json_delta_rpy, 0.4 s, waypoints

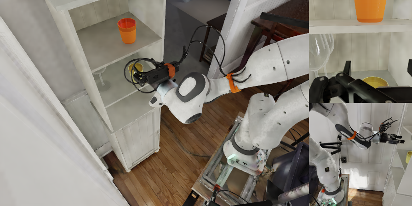R 533 139 810, 95 -30 -2, -30 -95 -1, 88. Camera 99 598 1385, 37 -46 -81, -78 -63 0

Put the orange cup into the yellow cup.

{"arm": {"position": {"x": -13.7, "y": 8.2, "z": 134.0}, "rotation": {"roll": -0.5, "pitch": -1.5, "yaw": -0.4}}}
